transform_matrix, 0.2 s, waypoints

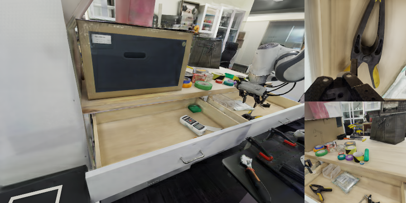R 374 -148 -19, 1 -33 -94, 100 9 -2, 55. Camera 32 710 309, 77 -42 -47, -43 -90 9
matrix: -0.086 0.996 0.012 0.374 0.941 0.085 -0.329 -0.148 -0.328 -0.017 -0.944 -0.019; gripper: 0.055

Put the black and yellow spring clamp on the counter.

matrix: -0.051 0.999 0.013 0.384 0.950 0.052 -0.308 -0.162 -0.308 -0.004 -0.951 -0.050
